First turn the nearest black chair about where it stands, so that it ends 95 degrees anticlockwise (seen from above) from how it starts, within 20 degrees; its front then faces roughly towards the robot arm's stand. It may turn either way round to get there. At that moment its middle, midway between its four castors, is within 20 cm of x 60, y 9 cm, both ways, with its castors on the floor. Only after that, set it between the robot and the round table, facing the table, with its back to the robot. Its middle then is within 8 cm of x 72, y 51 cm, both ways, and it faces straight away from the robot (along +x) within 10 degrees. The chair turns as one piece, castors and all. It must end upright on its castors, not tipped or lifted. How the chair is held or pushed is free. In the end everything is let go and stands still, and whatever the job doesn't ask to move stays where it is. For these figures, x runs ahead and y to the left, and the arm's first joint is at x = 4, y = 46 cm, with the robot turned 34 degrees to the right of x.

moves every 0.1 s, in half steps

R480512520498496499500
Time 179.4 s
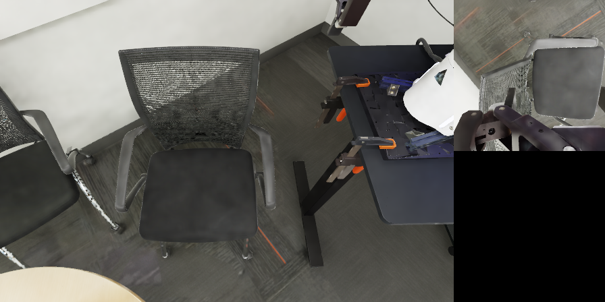C561 R549577364498598519501519402088e664475357

R461522539498492499500
R444532555496490499500
R431538569497488498500
R424540575497488498500
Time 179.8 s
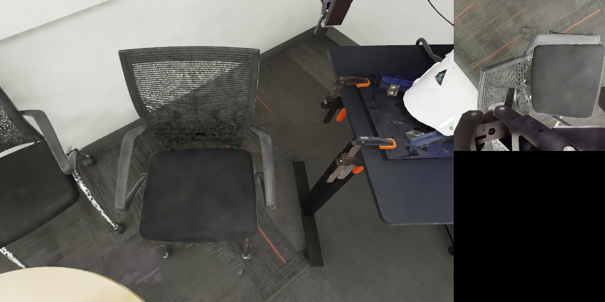C561 R544581369497599516504516401088e657473358

R425540574497486498500
R422542574497486498500
R422542574498486496500
R425542574498486496500
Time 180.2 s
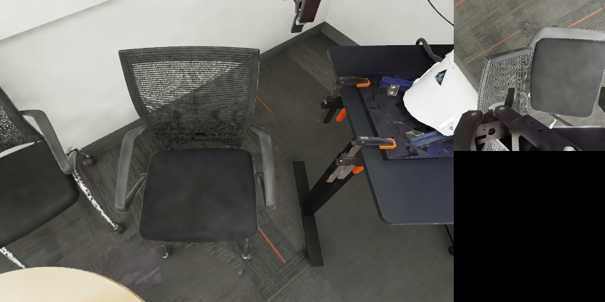C561 R534587378497599513510513401088e643471360

R423544573498486496500
R423546573497486498500
R425546571497486498500
R426548569497486498500
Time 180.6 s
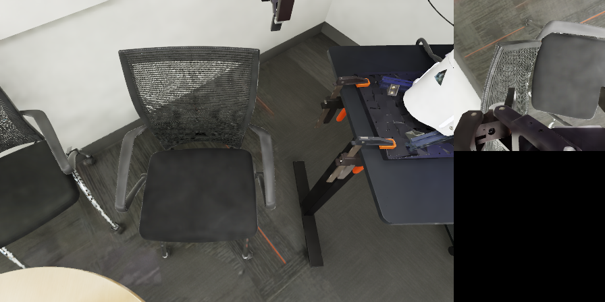C561 R526593387498599512516512402088e631471363

R424548568496486499500
R425548564494486498500
R425550564493488500500
R424554565493488500500
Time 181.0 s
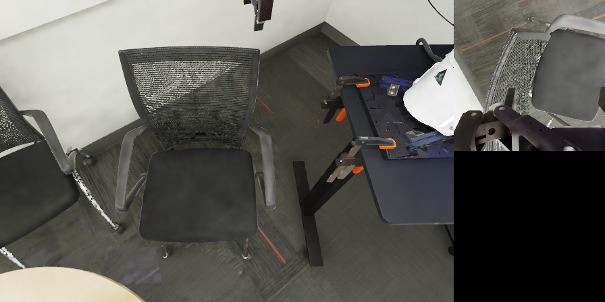C561 R516600397498600510523510403088e616474366

R427554565493488500500
R427556565494486498500
R427558565496486499500
R428558563494488501500
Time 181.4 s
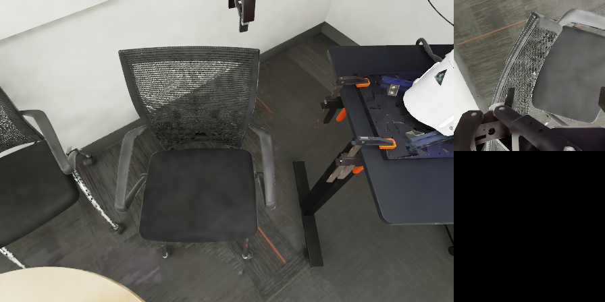C561 R508608405499600507529507405088e603479369

R429562562494488501500
R429564562493488500500
R430564557493486500500
R429568555493486500500
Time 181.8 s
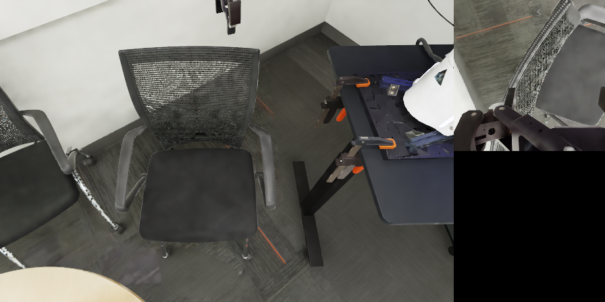C561 R500616414500600505535505406088e592486373

R432570551493486500500
R435568547493488500500
R449552535494490501500
R457546528494492501500
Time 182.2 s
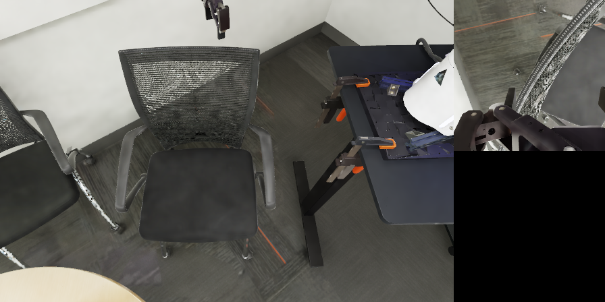C561 R493625421500600504540504408088e583494378

R464540521493494500500
R467534518493494500500
R472530514493494500500
R476526512493494500500
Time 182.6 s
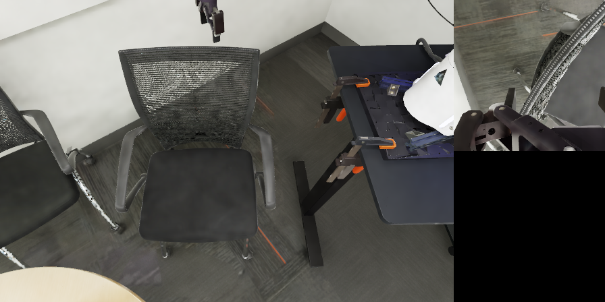C561 R490630423500600503542503409088e579499380

R481522508493496500500
R484520508493496500500
R485518506494496501500
R485516506494496501500
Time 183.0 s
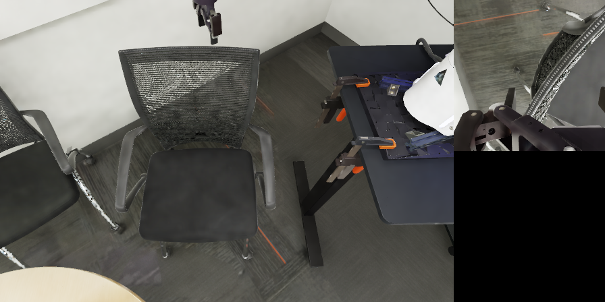C561 R487633425500600503544502410088e577502382

R486516505494498501500
R490510503494498501500
R492506501
R494504498
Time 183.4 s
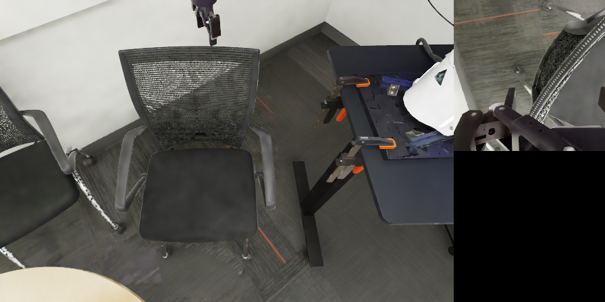C561 R486635426500600502544502410088e576503383

R497502498
R497500498
hold
hold
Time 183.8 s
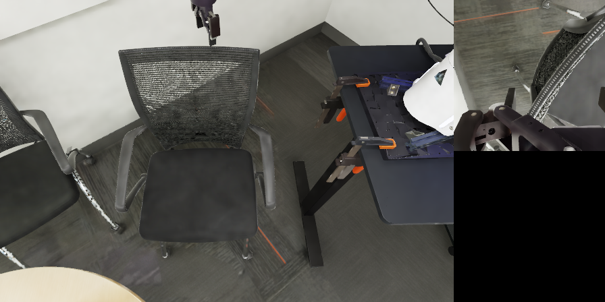C561 R486635426500600501545501410088e576504383

hold
hold
hold
hold
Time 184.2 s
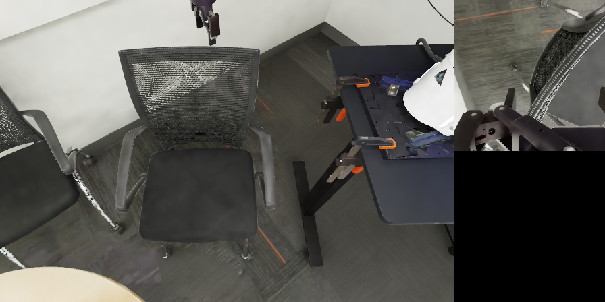C561 R486635426500600500545500411088e576504384

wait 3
R500524493500486500500
R501548486500470500500
R501574486500460500500
R499590494502454501500
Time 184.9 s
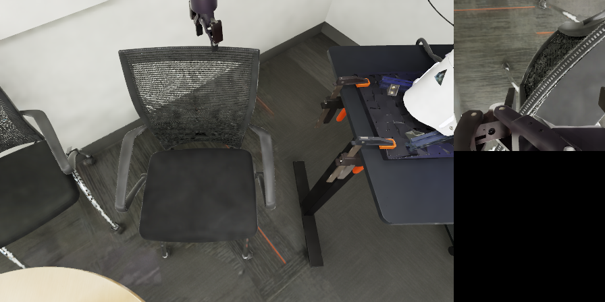C561 R487641423501600498556498417088e574507385

R496590505503450502500
R493584512505446504500
R491554516505446504500
R489528514506448505500
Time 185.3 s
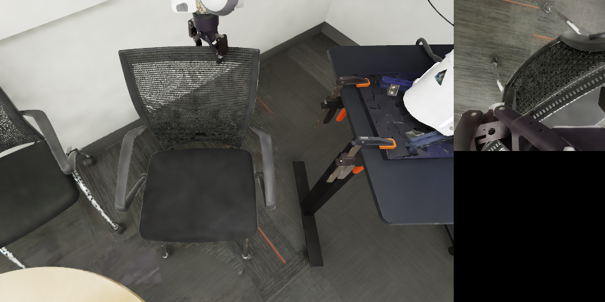C561 R487652422502600497575497434088e572513388

R486508512506452505500
R484498511506458505500
R484496515505468504500
R481492516508466503500
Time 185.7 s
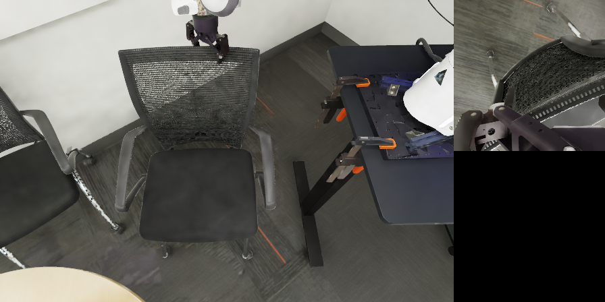C561 R487653422501600496581497442088e572514390

R477490518509464502500
R474488518510462503500
R468486519510460503500
R466484519510458503500
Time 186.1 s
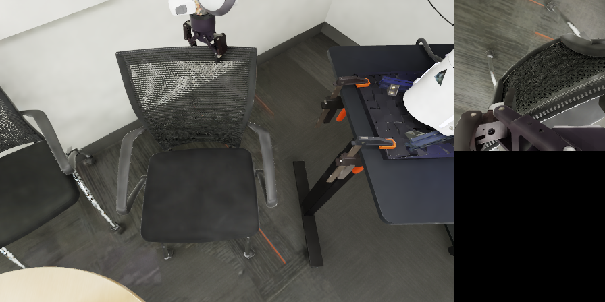C561 R485653423501600495583497445088e572516391

R463482520510456503500
R458478519510454503500
R456476519510452503500
R453474520510452503500
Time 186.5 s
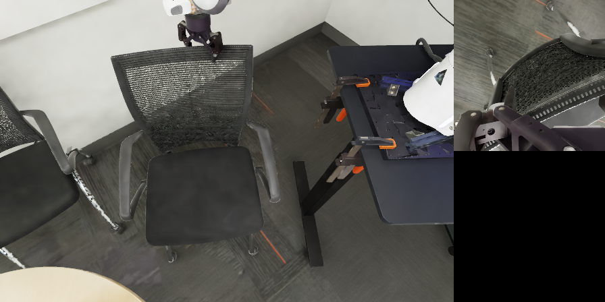C561 R481653423502600495588496452088e570518392

R448474519512450504500
R500500500500500500500
R500500500500500500500
R506500499
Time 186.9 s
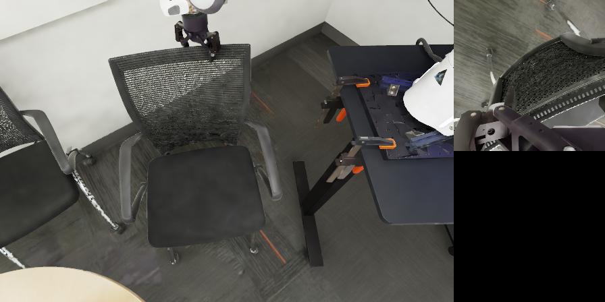C561 R479653422502600494589496455088e570520392

R506500499
R506500499
R506500499
R504500508507506500500
R504500518513508502500
R501500518513498502500
R498498519513484502500
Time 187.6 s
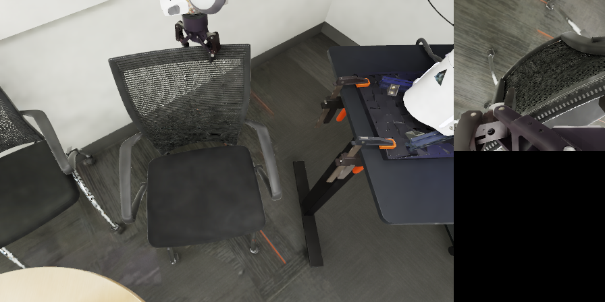C561 R479653423501600495588497452088e570520392

R496496519513480502500
R493492522510480503500
R488490523510480503500
R482488524510476503500
R475486526510472503500
R467484528510466503500
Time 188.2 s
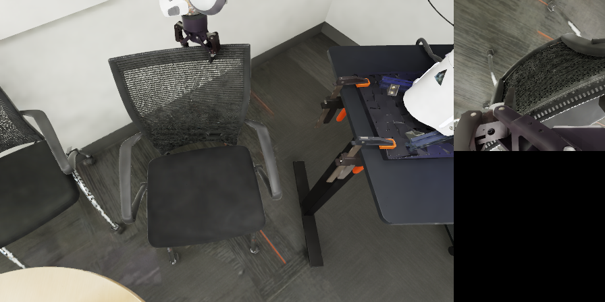C561 R479653423501600495589497455088e570520392

R460482527510462503500
R454478525510458503500
R449476525510454503500
R446474522509450504500
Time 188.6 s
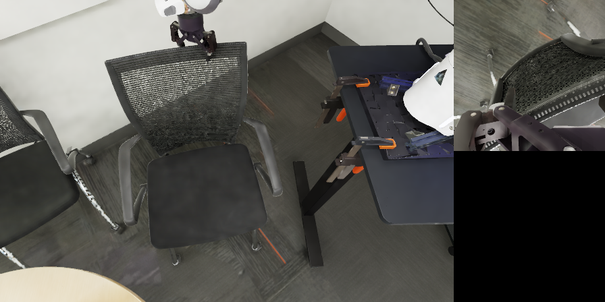C561 R476653423502600495591496459088e569523392

R443476520511448506500
R442476517511448506500
R441476516511448506500
R439478512511448506500
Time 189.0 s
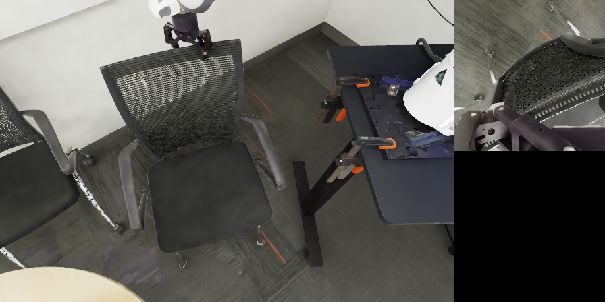C561 R472653423502600495595496469088e567526392

R438478509511448506500
R438478506511448506500
R440480500512448507500
R500500500500500500500
